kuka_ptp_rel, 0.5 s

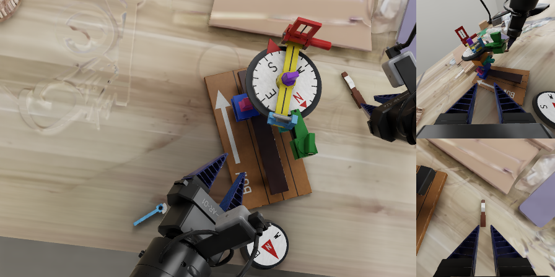R joints -27 -48 46 -111 -33 60 -68, 367 -143 30, 41 28 -87, 58 -82 2, 27. L joints -17 61 -101 -129 -77 70 9, 214 106 124, 83 -45 -35, -56 -73 -40, 41. Camera 126 220 847, 17 -10 -98, 9 -99 12

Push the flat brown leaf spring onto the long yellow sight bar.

R: PTP_REL {A1 -0.56, A2 1.75, A3 0.66, A4 3.12, A5 0.47, A6 -1.31, A7 -0.76}
R: GRIP(26.3)
L: GRIP(40.3)
